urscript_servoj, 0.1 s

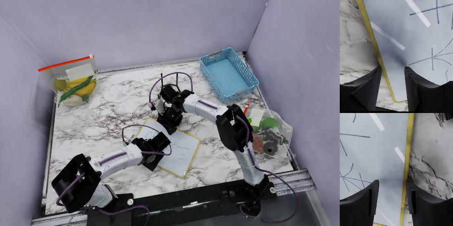R joints 39 129 102 -49 -19 -18, 320 20 22, -5 40 -92, 86 -45 -24, 46. L joints -52 85 44 -41 -12 -103, 165 99 23, 25 2 -97, 76 -62 19, 41. Camera -105 48 971, 48 -3 -88, -8 -100 -1
servoj([0.6874, 2.2586, 1.7781, -0.8508, -0.3357, -0.3167]) # right
rq_move(124) # right
servoj([-0.9158, 1.4749, 0.7684, -0.7161, -0.2110, -1.8033]) # left
rq_move(138) # left

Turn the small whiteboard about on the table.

servoj([0.7314, 2.0679, 1.4958, -0.7046, -0.3578, -0.0322]) # right
rq_move(128) # right
servoj([-0.8658, 1.3874, 0.7392, -0.5717, -0.1743, -1.5557]) # left
rq_move(140) # left
